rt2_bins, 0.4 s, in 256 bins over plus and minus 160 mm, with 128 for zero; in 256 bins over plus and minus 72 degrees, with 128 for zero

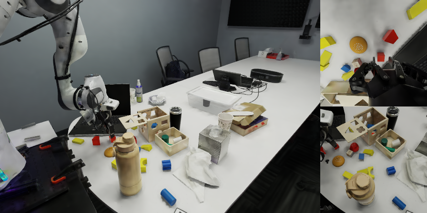R 439 160 54, 12 -1 -99, 7 100 0, 53. Camera 124 -655 630, 57 69 -44, 76 -64 -1

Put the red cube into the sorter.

0 127 128 123 128 128 128 101
